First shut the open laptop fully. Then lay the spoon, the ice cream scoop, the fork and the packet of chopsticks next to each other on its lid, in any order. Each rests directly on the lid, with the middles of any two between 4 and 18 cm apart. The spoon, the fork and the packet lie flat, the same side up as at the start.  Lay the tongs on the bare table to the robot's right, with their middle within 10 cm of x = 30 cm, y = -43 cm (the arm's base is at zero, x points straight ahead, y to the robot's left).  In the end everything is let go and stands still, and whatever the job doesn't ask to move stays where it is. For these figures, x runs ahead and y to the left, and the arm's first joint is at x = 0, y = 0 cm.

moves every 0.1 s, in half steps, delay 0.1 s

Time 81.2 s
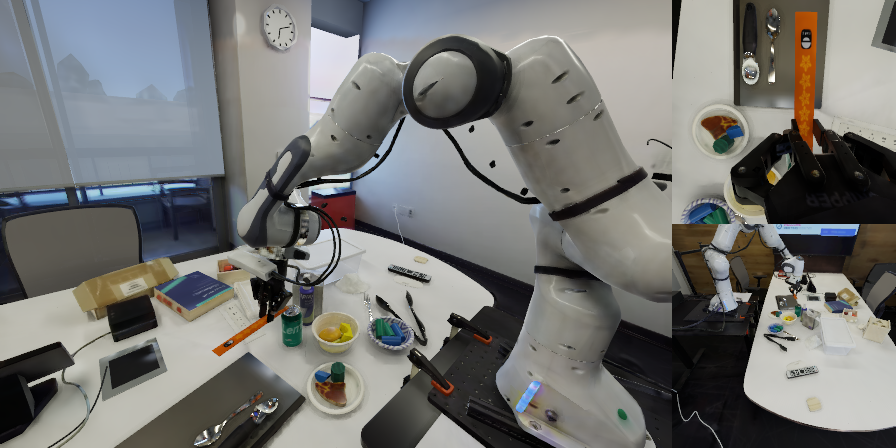C520 R458627398486597481417499556027e540488358

R429546470503506495490
R444538476503504495490
R445546474503504495490
R445554474503504495490
R438560469503504495490
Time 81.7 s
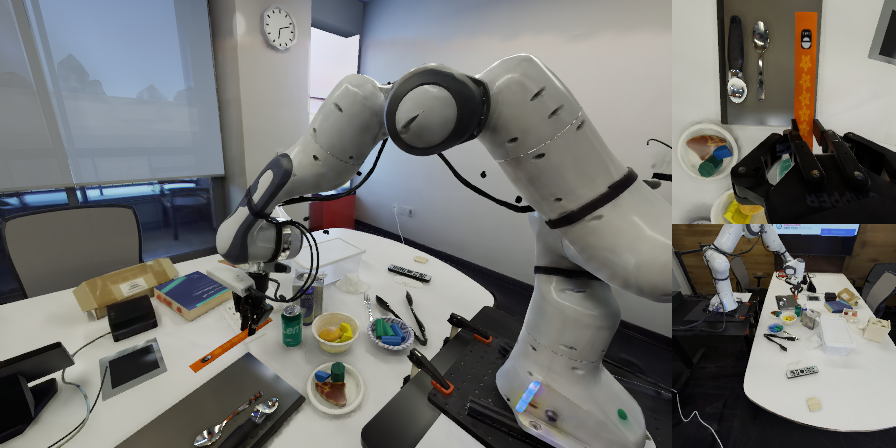C520 R447634392486597481418499557027e534497357

R450550476503504495490
R452558476503504495490
R453566473503504495490
R450572470
R463556479
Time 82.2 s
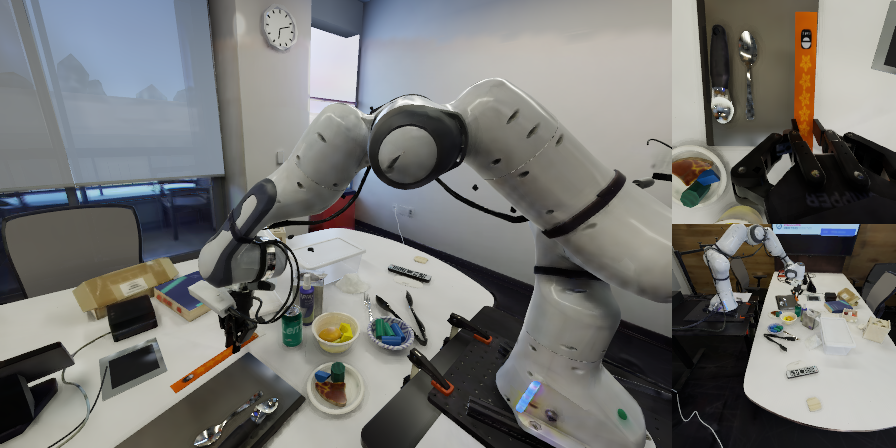C520 R438644387486597481419500558027e529507356

R468556482
R473550485
R475548486
R478542487
R482538488
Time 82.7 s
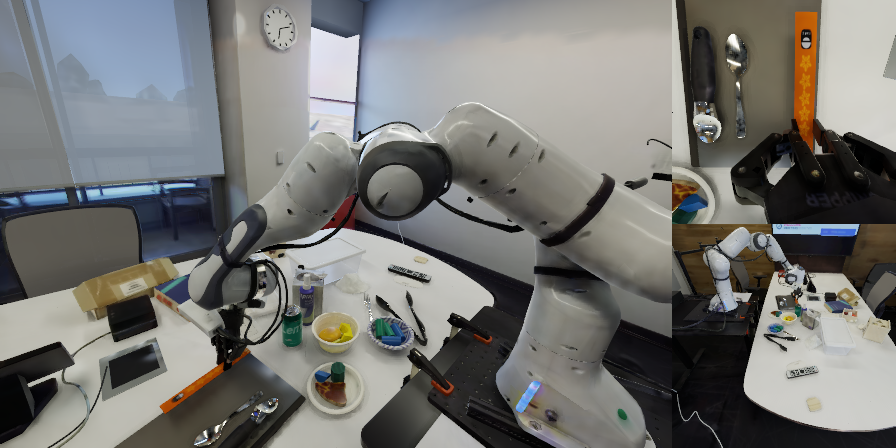C520 R434653384487597481419500558027e526517355

R485532492
R488528493
R490524494
R490522494
R493516496
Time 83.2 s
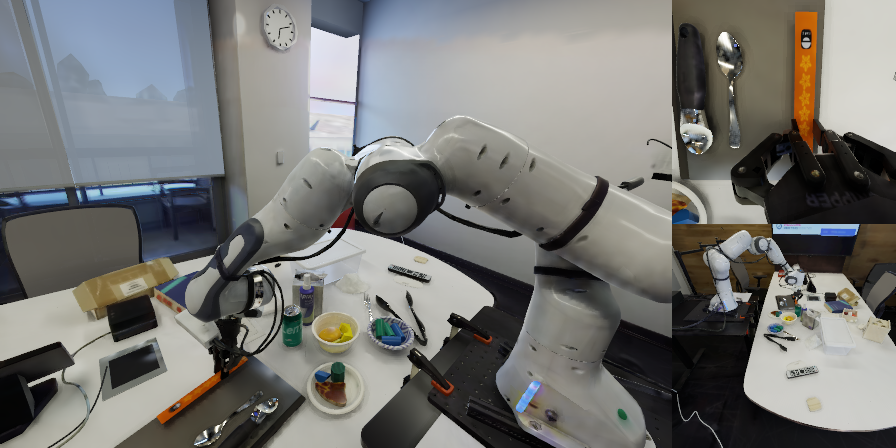C520 R433658382487597481419501558027e524522355

R493516496
R495516497
R495514497
R495510497
R496506499
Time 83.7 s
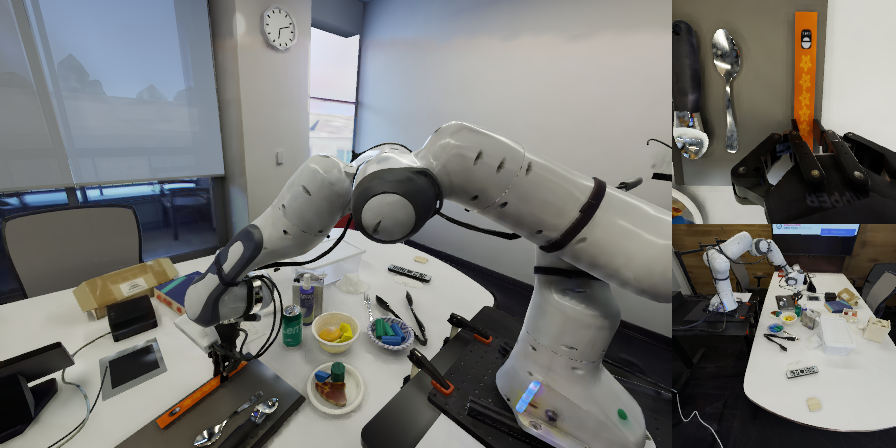C520 R432661382488598481419501558027e524524355

R496502499
R496502499
hold
R500502500504500499516
R500502500504500499516
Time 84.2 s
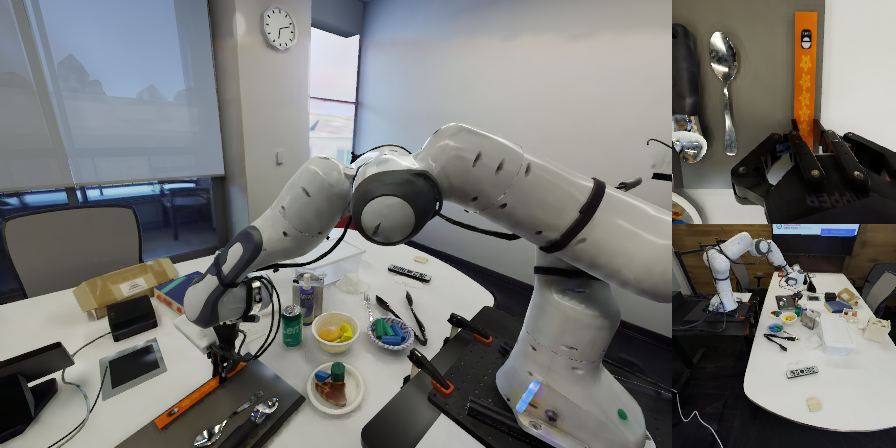C520 R432661382487598482420501559027e524525355

R502502501502498499516
R503500503502498499509
R503500503
R503500503
hold
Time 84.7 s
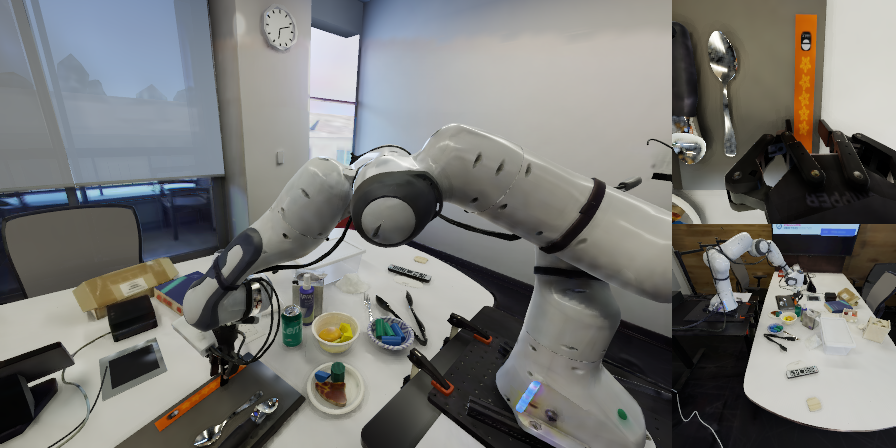C520 R432661382488598483419500559043e524524355

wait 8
R512480505
R522462511
R554436522
R585414529499496498500
R603410526499492498500
R611412519498490499500
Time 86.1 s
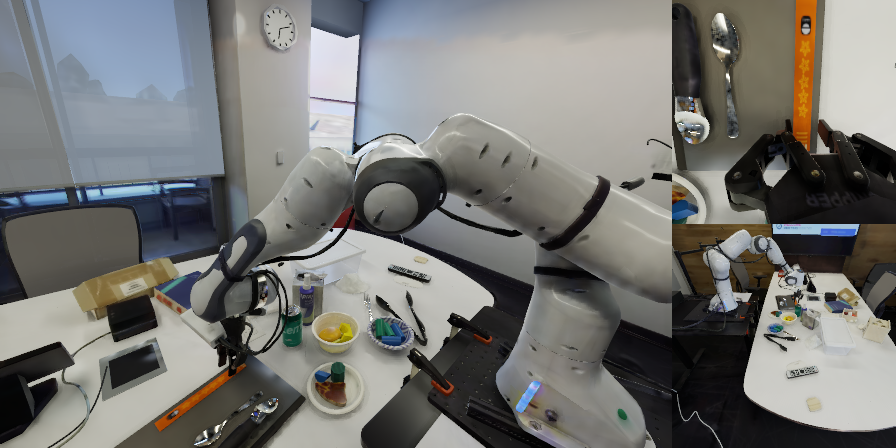C520 R438655388489598486418499558043e526517355

R613422510498488499500
R592438502496490499500
R591446500498488499493
R594448501498486499493
R601448505499482498495
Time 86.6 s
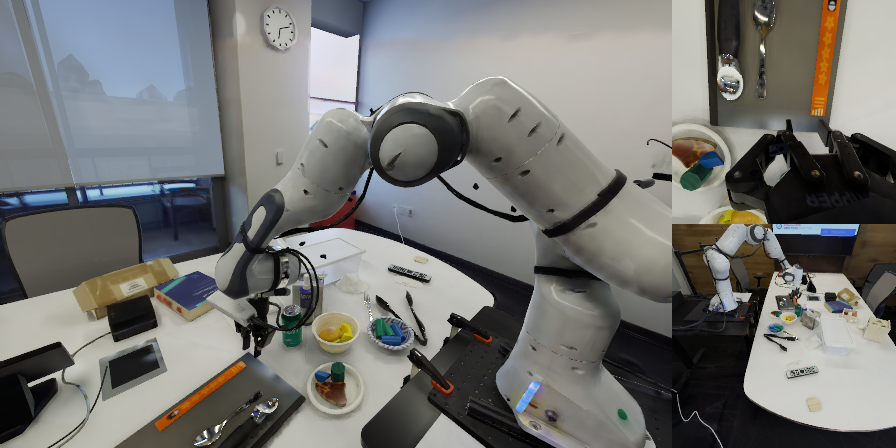C520 R453647392491599486414500552036e531503356

R584454504500486500500
R585452506500486500500
R589452509500484500500
R599452512500482500500
R583458508500486500500
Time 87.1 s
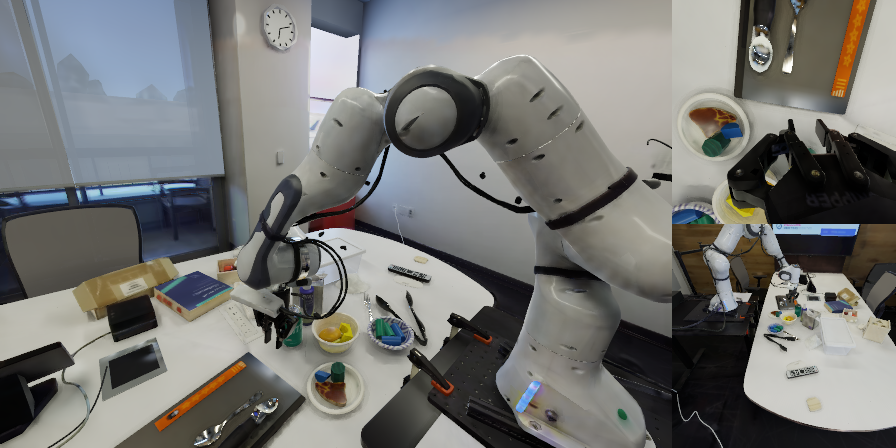C520 R468643396494599488410500544036e536494357

R586458510500484500500
R588460511500484500500
R595460515502482499500
R580464511500486500500
R581464515501484502500
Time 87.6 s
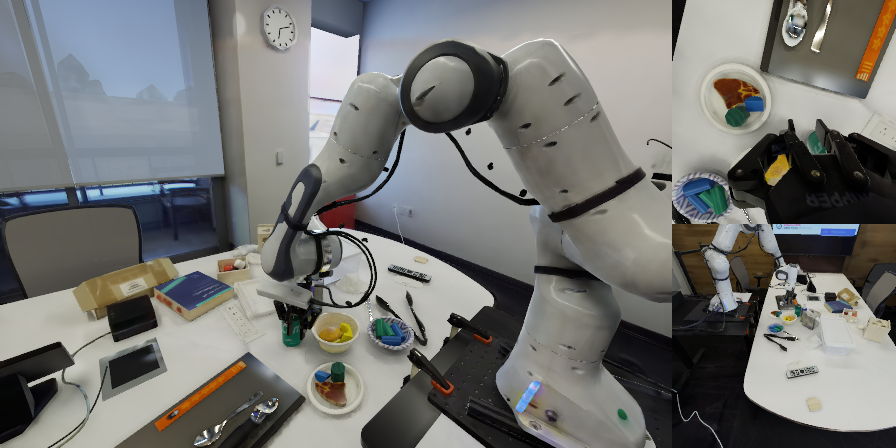C520 R483639400497599489407501536036e541487359

R584466518501482502500
R592466524502482501500
R576468519501486502500
R576468519501486502500
R579470522501484502500
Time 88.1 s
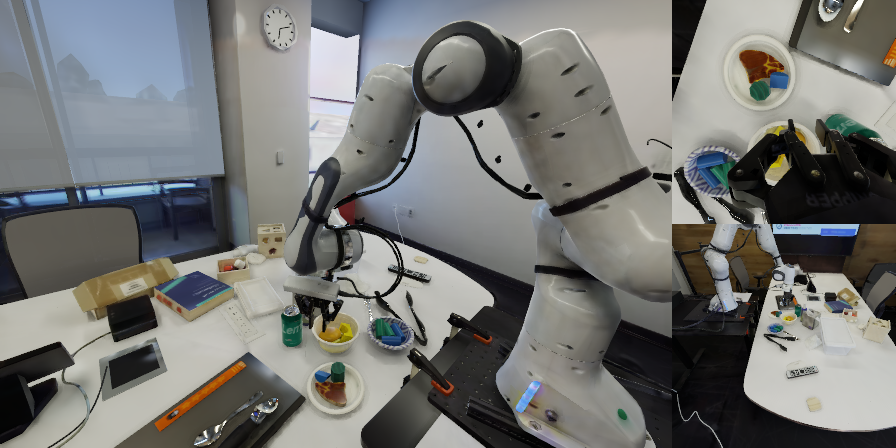C520 R496637406499600491404501527036e546482361

R588472527502482501500
R572474522501484502500
R573474523501484502500
R576474527503482503500
R584476533503482503500
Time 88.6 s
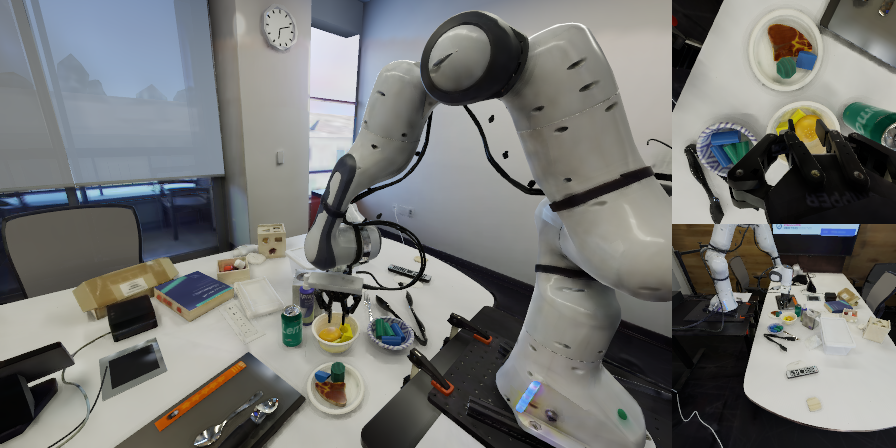C520 R510636413501600494402502518036e551478365

R569476525501486504500
R571478526501484504500
R573478530503484503500
R580480534503482503500
R565480526501484504500
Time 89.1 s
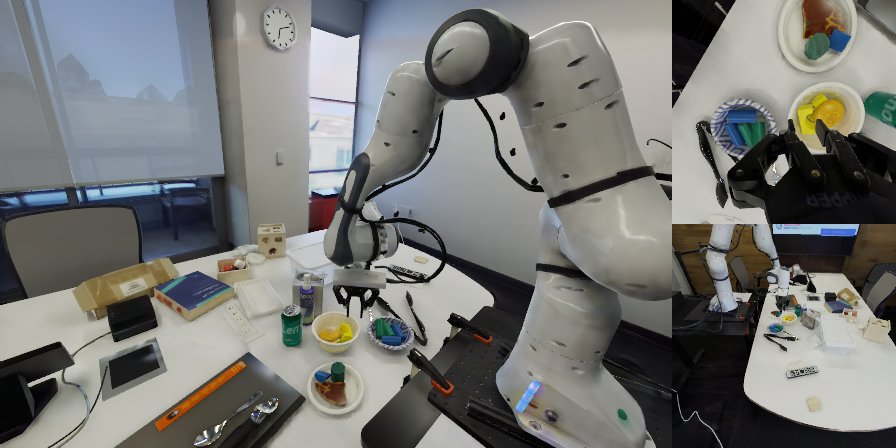C520 R524636420501600497400502508036e555476369

R566480528501484504500
R567480531501484504500
R574482536504482505500
R559484527503486503500
R562486529501488504500
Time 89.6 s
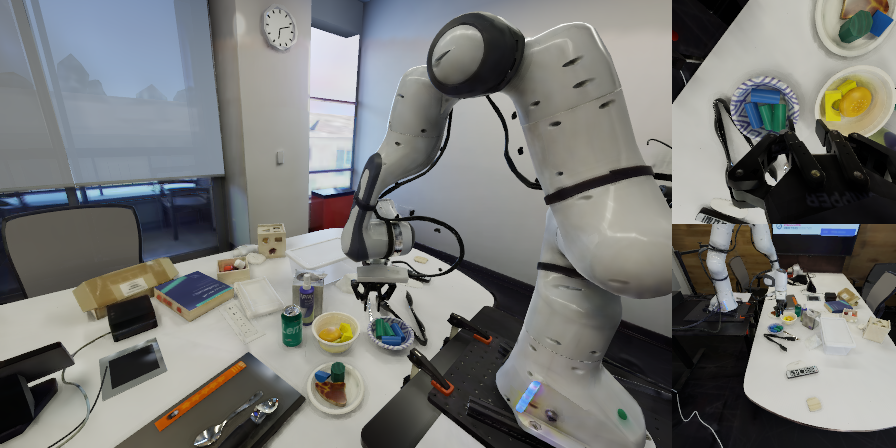C520 R538636428502600499400502499036e559476375

R562486529502490506500
R570488535502490506500
R557488528500492506500
R558490530500494506500
R559492534500496506500
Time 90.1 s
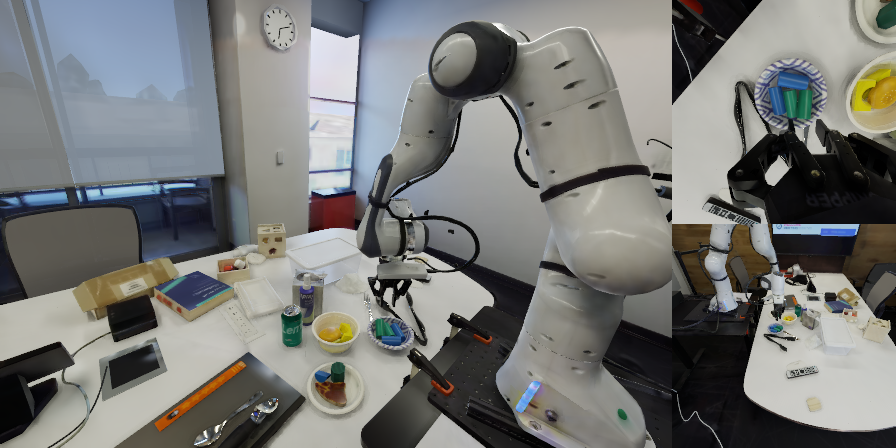C520 R551637435502600500400502494036e564476381

R566494538
R554494531
R555500535
R556504538
R562510545
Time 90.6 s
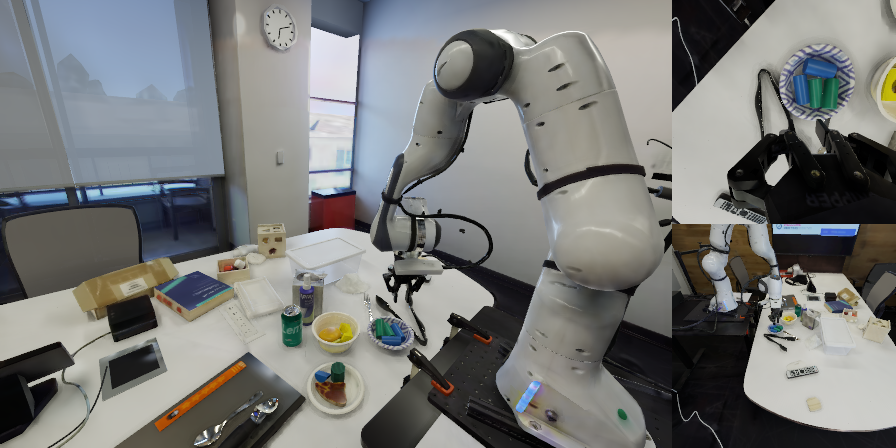C520 R563637442502600499400501493036e570476387

R549510541
R552520544
R550526544
R548532545
R535526538
